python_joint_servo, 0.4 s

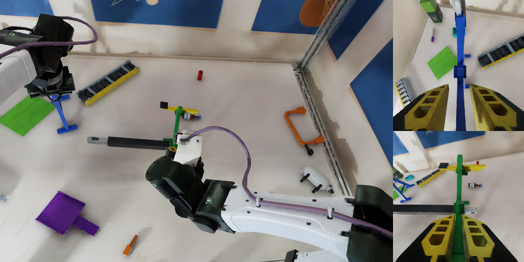R joints 59 89 46 1 46 45, 302 -45 119, 87 7 -48, -1 -98 -17, 10. L joints -12 114 102 -56 -24 -24, 474 277 150, 42 32 -85, 35 -92 -18, 34. Camera -1 -2 699, 53 -14 -84, -8 -99 12
right.servo_j([1.030, 1.553, 0.798, 0.019, 0.796, 0.786])
right.gripper.move(0.010)
left.servo_j([-0.204, 1.989, 1.785, -0.972, -0.414, -0.426])
left.gripper.move(0.034)

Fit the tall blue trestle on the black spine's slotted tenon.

right.gripper.move(0.000)
left.servo_j([-0.199, 1.993, 1.784, -0.972, -0.394, -0.413])
